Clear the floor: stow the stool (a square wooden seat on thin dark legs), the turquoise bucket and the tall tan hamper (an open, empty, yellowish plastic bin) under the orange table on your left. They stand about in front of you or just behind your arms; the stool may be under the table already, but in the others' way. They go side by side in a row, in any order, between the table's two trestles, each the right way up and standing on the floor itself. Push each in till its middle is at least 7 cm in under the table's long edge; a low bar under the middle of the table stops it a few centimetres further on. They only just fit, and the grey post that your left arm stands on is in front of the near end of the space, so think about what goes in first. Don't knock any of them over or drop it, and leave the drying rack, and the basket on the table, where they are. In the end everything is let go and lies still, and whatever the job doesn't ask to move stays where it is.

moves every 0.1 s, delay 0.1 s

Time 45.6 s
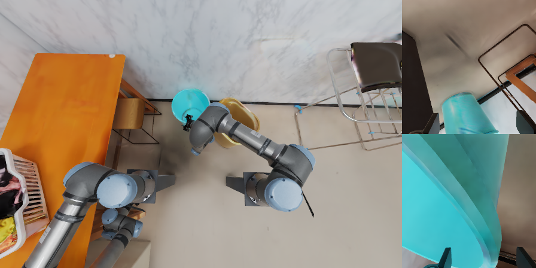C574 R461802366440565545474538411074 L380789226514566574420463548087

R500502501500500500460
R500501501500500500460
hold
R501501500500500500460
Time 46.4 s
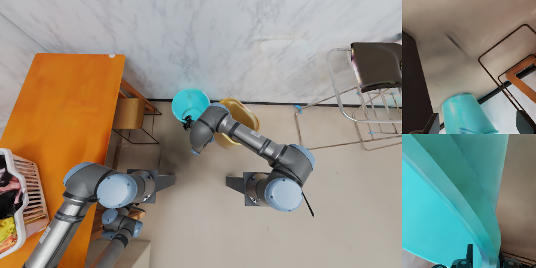C574 R461803366439565545474538411024 L380789226514566574420463548087

R500500500500500500476
R500499500500500500476
R500500500500500500476
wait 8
R500499494500498500490
R500498488500496500490
R500498482500494500490
R500497478500493500490
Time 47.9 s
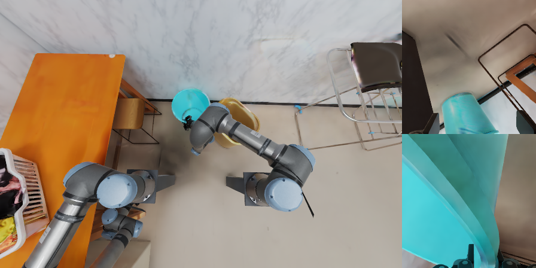C574 R461803365439565544475538411024 L380789226514566574420463548087

R499496476500493500490
R498495475500492501490
R498495475500492501490
R498494475500492501490
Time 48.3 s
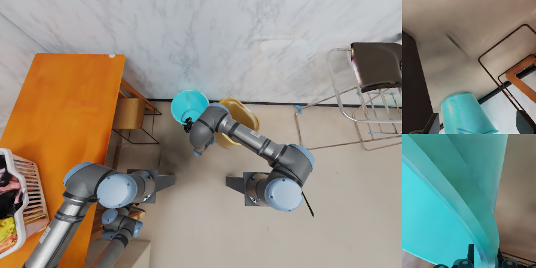C574 R461803359436566540481537409024 L380789226514566574420463548087

R498495475500492501490
R498496475500492500490
R497496474500492500490
R497497474500492500490
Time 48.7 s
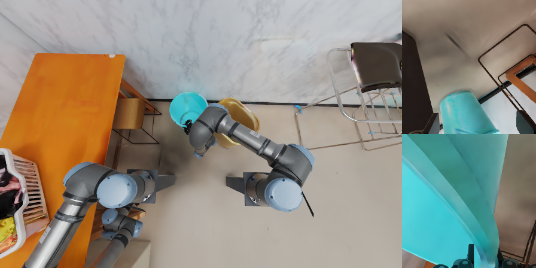C574 R462802353434566536487537408024 L380789226514566574420463548087

R497497474500492500490
R498497474500492501490
R498497474500492501490
R498497476501493501490
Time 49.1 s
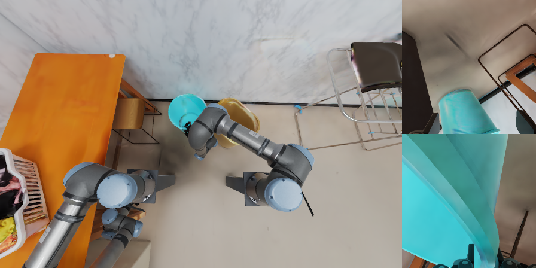C574 R461802347432566532492537407024 L380789226514566574420463548087

R499498475501493500490
R499499475501492500490
R500499474500492500490
R500499473500492500490
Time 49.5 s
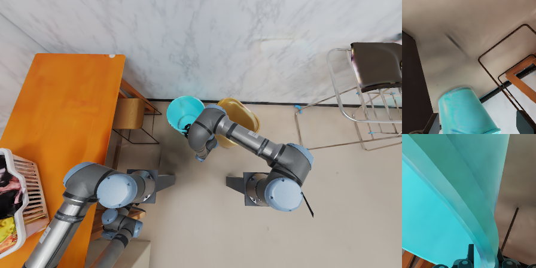C574 R461802341430565528498537407024 L380789226514566574420463548087

R500499473500492500490
R500500473500492500490
R500500473500492500490
R500500476500493500490
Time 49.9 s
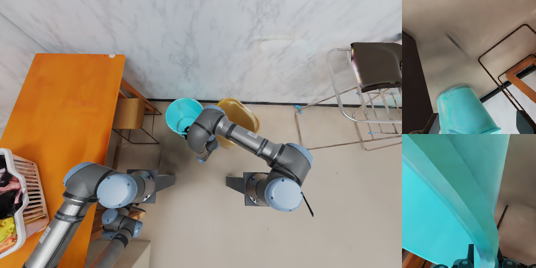C574 R461801335428566523504537407024 L380789226514566574420463548087

R501500476500492500490
R501500476500492500490
R501499475500492500490
R501499474500492500490
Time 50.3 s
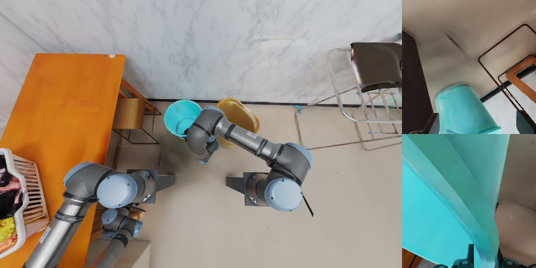C574 R461801330427566519510537408024 L380789226514566574420463548087

R501499473500492500490
R500500473500492501490
R500500473500491501490
R500500474500492501490
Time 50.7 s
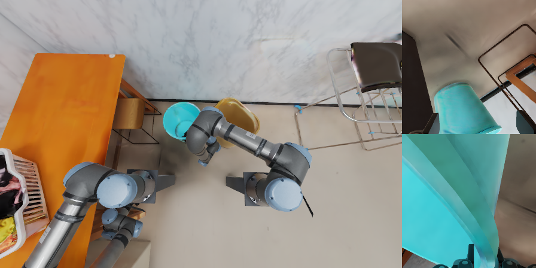C574 R461801324426566514515537408024 L380789226514566574420463548087

R501500474500492500490
R501499474500492500490
R501499474500491500490
R501499473500491500490
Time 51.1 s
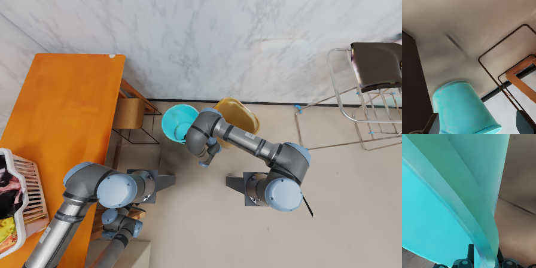C574 R462801318425565509521537409024 L380789226514566574420463548087

R501500473500491500490
R501500473500491500490
R501500473500491500490
R501500477500492500490
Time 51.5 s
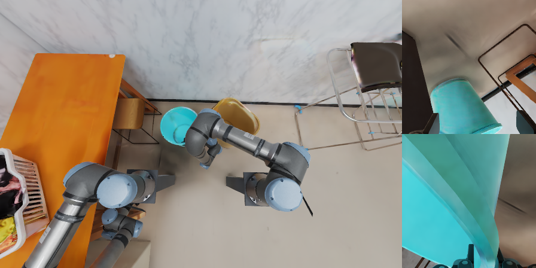C574 R462801312424565504528537411024 L380789226514566574420463548087

R501499477500492500490
R501499476501492500490
R501499475501491500490
R500499474500491500490
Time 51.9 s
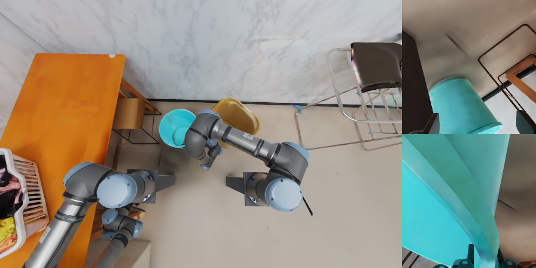C574 R462801307425566499533537413024 L380789226514566574420463548087

R500500473500491501490
R500500473500491501490
R501500473500490500490
R501500478500492500490
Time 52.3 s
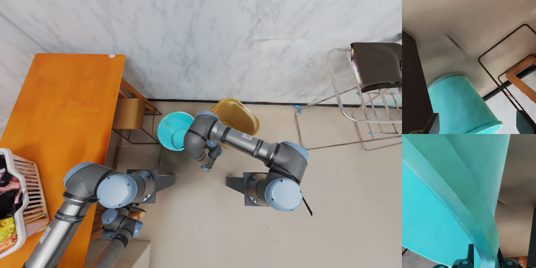C574 R462801301425565493539537416024 L380789226514566574420463548087

R500499478500492500490
R500500478500492500490
R499499476500491500490
R499499474500490500490
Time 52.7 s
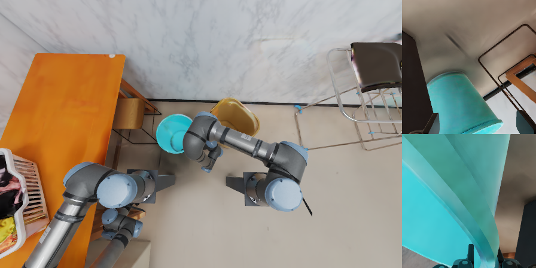C574 R462801296425565489545537419024 L380789226514566574420463548087

R500500473500489500490
R499500473500489500490
R499499478500491500490
R498499478500491500490
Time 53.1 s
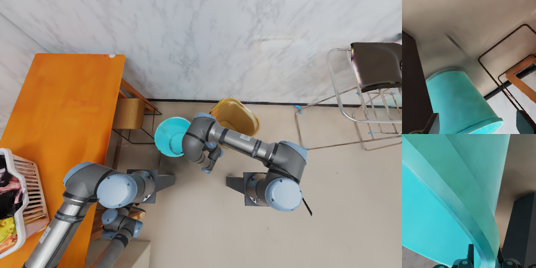C574 R462801290426565482552537423024 L380789226514566574420463548087

R497499479500491500490
R496499479500490500490
R495498479500490501490
R495498481500490501490
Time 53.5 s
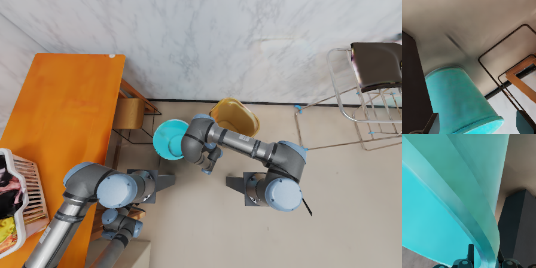C574 R462802285428566477557537427024 L380789226514566574420463548087

R495498482500491501490
R495498484500492500490
R496498487500494500490
R495498489500494500490
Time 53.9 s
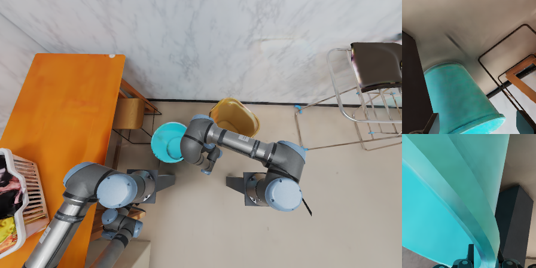C574 R461802281430565472562537431024 L380789226514566574420463548087

R495498490500494500490
R494498491500494500490
R493498491500494501490
R493498492500495501490
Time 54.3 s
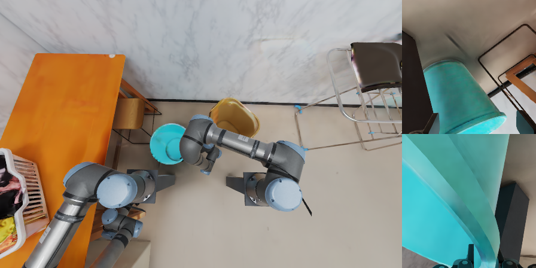C574 R460802279431566469565537434024 L380789226514566574420463548087

R493498493500495501490
R493498493500495501490
R494498494500496500490
R494498494500496500490
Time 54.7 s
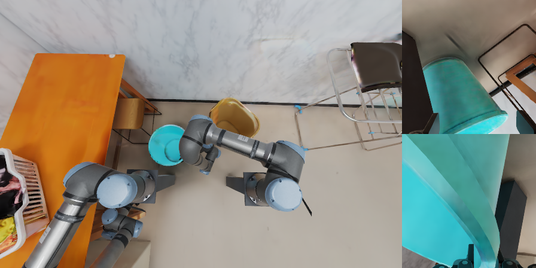C574 R459802277432565466568537436024 L380789226514566574420463548087

R495498495500497500490
R495498495500497500490
R495498496500497501490
R495498496500497501490
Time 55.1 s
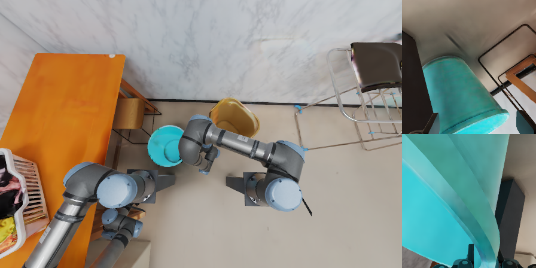C574 R458802276433565464569537438024 L380789226514566574420463548087

R495498496500497501490
R495498496501497501490
R495498496501497500490
R496498496500497500490
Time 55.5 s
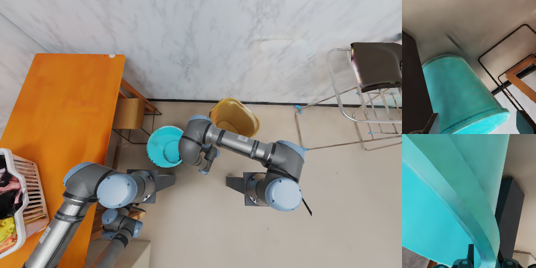C574 R457802275434565463570537439024 L380789226514566574420463548087

R496498496500497500490
R496498496
R496498496
R497498497
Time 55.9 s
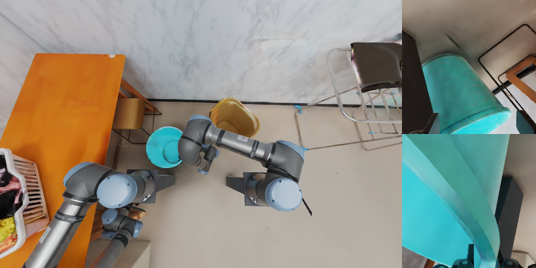C574 R457802275435565462572537441024 L380789226514566574420463548087

R497498498
R498498498
R498498499
R498498499
R498499499
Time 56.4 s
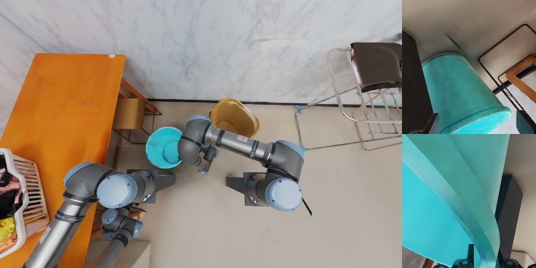C574 R456801274435565462572537441024 L380789226514566574420463548087

R499499500
hold
hold
hold
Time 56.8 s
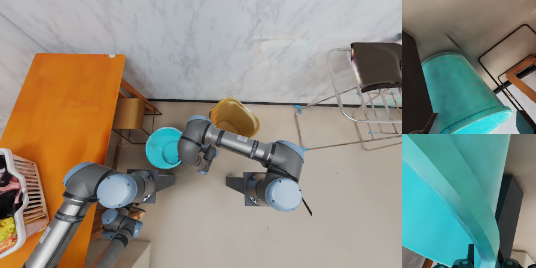C574 R456801274435565461572537442024 L380789226514566574420463548087

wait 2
R495501499500497500490
R489501498500494500490
R483501497500492500490
R479501496501491500490
R477501496501490500490
R477501495501490500490
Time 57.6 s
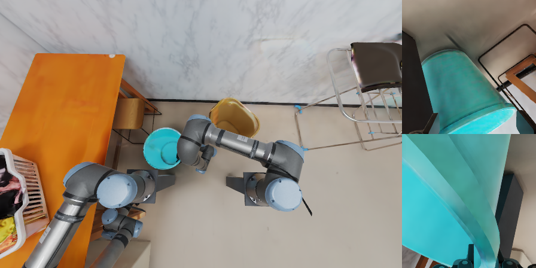C574 R452801273437565457576537446024 L380789226514566574420463548087

R476501495500491500490
R476501495500491500490
R476500495500492500490
R476500494500493500490
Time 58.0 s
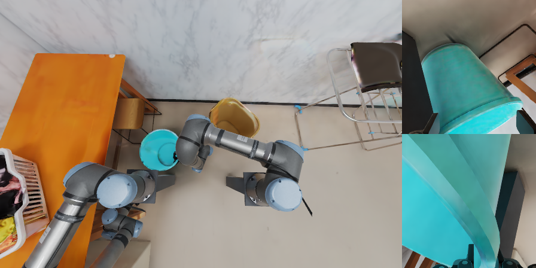C574 R446801272441565453579538453024 L380789226514566574420463548087

R476500494500493500490
R476500494500493500490
R476500495500493500490
R476500496500493500490
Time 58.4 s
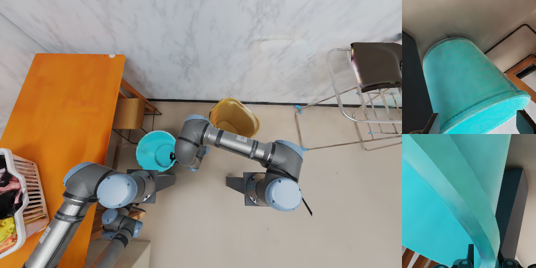C574 R441801271443565450582538457024 L380789226514566574420463548087

R475500497500494500490
R475500497500494500490
R475500498500494500490
R475500498500494499490
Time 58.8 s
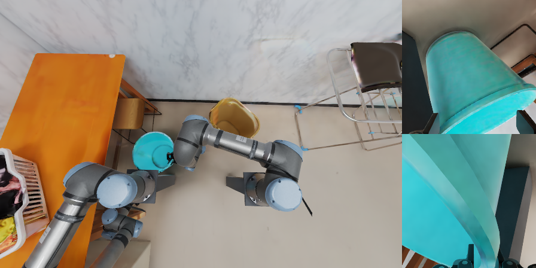C574 R435801271446565447584538462024 L380789226514566574420463548087

R475500498500494499490
R476500499500495499490
R476500499500495500490
R476500499500495500490
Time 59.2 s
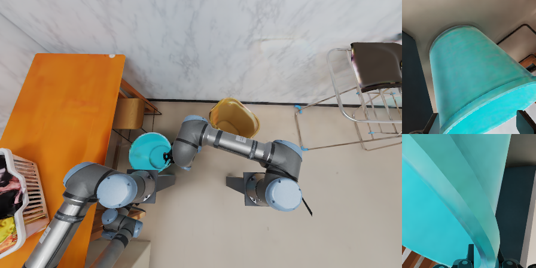C574 R429801271449566445586538465024 L380789226514566574420463548087

R476500499500495500490
R476500499500494500490
R475500499500494500490
R475500499500494500490
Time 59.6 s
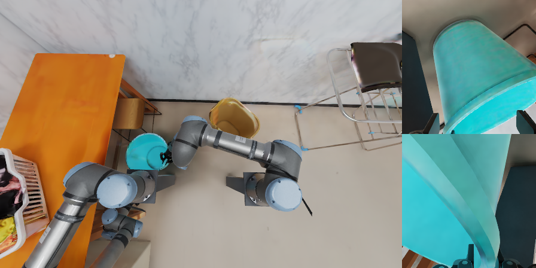C574 R423801271451566442587538469024 L380789226514566574420463548087

R475500500500494500490
R480500500500495500490
R480500500500495500490
R480501500500494500490
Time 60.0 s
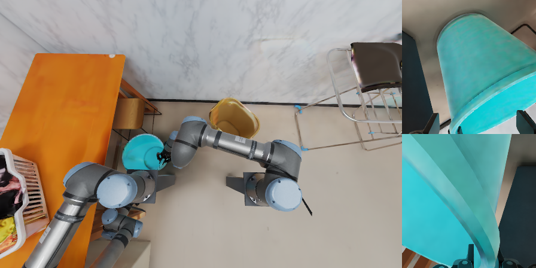C574 R418801271454566440589538473024 L380789226514566574420463548087

R479501499500494499490
R478501499499493499490
R477502499499493499490
R477502499499492499490
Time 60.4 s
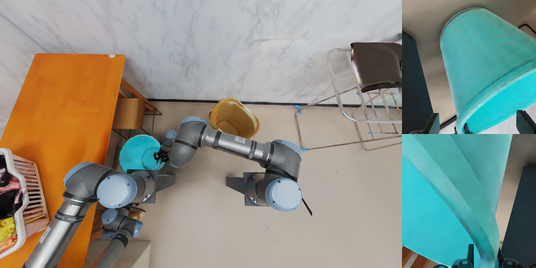C574 R412801271457566438590538478024 L380789226514566574420463548087

R480503499500493499490
R480503499500492500490
R480503498500491500490
R479502498500490500490
